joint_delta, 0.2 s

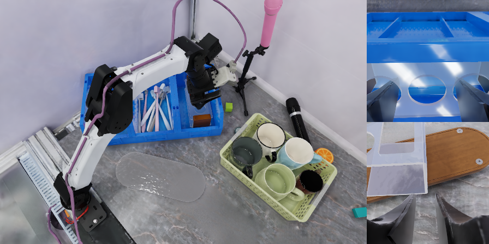R joints -60 77 21 7 -72 -47, 250 -419 77, 92 32 -22, 32 -95 -2, 24. L joints 1 136 123 -61 13 35, 505 291 66, 28 -22 -94, -60 -80 1, 63. Camera 145 -3 767, 32 33 -89, 73 -69 0

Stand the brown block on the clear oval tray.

R497450528410500490502 L501499528472500501484
